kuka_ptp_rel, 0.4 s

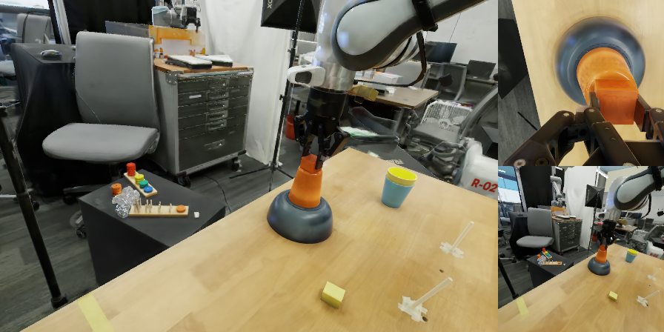R joints -21 44 19 -81 -16 123 -86, 722 -81 172, 0 0 -100, -100 4 0, 37. Camera 421 425 435, 63 -63 -46, -67 -74 10

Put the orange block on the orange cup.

PTP_REL {A1 0.08, A2 0.12, A3 -0.03, A4 0.21, A5 -0.09, A6 -0.05, A7 0.14}
GRIP(64.1)
